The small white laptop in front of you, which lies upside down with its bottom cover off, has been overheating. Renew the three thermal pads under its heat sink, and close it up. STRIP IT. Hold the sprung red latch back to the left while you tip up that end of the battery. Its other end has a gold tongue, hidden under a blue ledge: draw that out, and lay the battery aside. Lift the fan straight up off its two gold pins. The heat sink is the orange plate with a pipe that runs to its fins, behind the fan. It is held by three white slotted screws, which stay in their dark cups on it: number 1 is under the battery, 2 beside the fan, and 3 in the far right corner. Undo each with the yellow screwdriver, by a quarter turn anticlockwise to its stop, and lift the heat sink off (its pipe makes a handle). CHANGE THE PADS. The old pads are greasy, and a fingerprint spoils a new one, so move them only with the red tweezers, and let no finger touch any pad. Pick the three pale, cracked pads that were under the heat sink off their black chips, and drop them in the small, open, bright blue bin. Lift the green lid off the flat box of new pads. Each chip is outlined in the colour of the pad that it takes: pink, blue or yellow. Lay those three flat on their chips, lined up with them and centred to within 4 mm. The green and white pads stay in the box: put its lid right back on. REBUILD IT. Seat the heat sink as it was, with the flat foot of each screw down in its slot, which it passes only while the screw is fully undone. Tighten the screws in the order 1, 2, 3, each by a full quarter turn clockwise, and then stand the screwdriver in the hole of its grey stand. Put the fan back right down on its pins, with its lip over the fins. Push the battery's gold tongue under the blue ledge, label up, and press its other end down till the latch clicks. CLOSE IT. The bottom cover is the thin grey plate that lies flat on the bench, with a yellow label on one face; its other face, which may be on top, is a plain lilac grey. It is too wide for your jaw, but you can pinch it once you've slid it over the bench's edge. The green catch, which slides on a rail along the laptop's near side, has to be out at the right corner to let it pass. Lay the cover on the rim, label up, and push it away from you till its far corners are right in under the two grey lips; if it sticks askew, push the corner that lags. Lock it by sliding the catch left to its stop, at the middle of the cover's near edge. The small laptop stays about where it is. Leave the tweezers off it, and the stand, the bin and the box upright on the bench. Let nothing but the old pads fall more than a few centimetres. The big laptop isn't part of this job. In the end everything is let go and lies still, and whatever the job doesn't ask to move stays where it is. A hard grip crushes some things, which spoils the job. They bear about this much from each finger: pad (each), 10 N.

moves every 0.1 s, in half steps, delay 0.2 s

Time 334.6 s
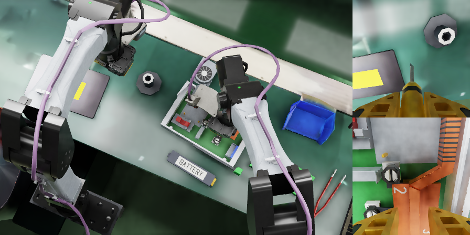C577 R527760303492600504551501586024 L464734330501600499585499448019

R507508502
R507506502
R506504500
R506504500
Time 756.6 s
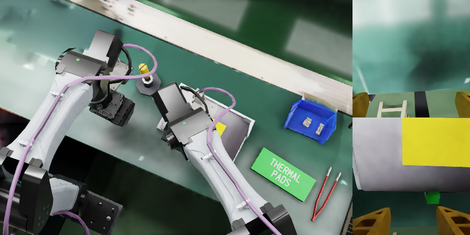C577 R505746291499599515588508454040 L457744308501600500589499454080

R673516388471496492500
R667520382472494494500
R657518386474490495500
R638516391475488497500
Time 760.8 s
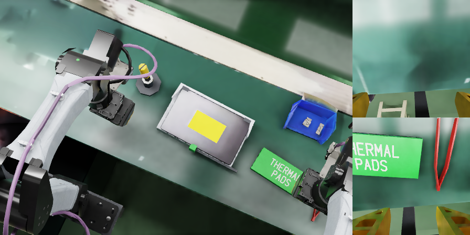C577 R573744257500600499588500453040 L457744308501600500589499454080

hold
hold
hold
hold
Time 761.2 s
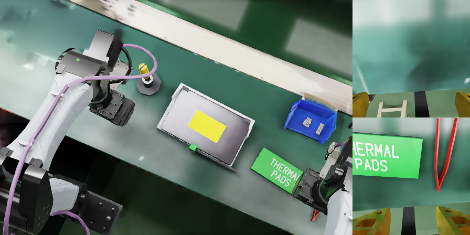C577 R573744257500600499588500453040 L457744308501600500589499454080

done
